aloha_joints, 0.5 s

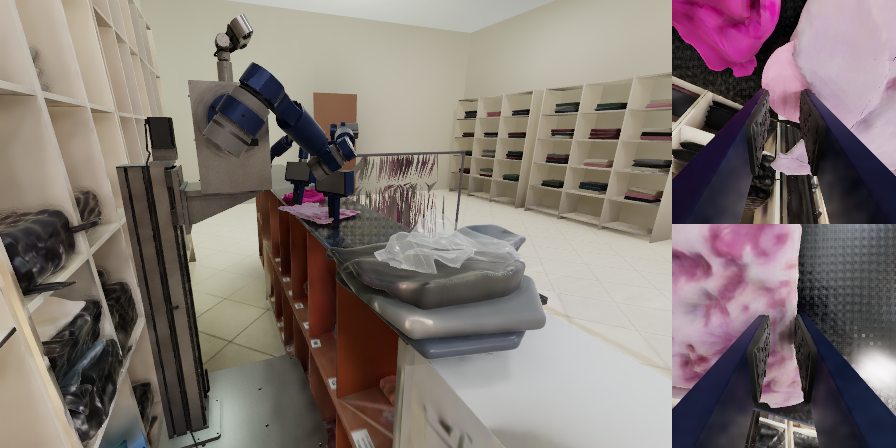R joints -37 127 -152 47 -147 100 44, 343 71 21, 1 -1 -100, 44 -90 1, 17. L joints -116 -51 126 -132 -71 117 -98, 272 350 27, -21 -14 -97, 50 -86 2, 22. Camera -55 -997 320, 34 90 -28, 94 -35 0
[-2.018, -0.891, 2.197, -2.305, -1.241, 2.035, -1.714, 0.25, -0.648, 2.212, -2.659, 0.815, -2.573, 1.750, 0.766, 0.19]

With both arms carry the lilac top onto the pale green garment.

[-2.018, -0.890, 2.205, -2.302, -1.235, 2.037, -1.734, 0.00, -0.652, 2.209, -2.665, 0.829, -2.573, 1.755, 0.765, 0.00]
